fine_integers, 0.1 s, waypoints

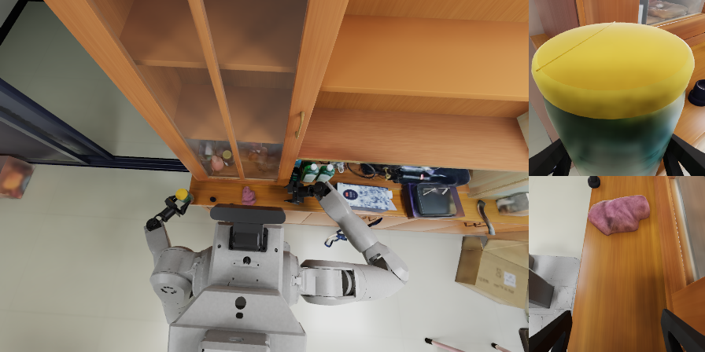R 383 -143 96, 1 76 -65, 100 3 5, 69. L 343 424 22, 80 -55 -26, -57 -82 -1, 67. Camera 51 -44 1274, 34 2 -94, 6 -100 0
38349,-14310,9569,-16698,-17603,-8206,6893,34261,42418,2173,21417,-6684,16470,6702

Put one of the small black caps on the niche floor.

37764,-5329,9569,-16550,-18919,-7483,6964,34160,42349,2168,21459,-6678,16360,2640
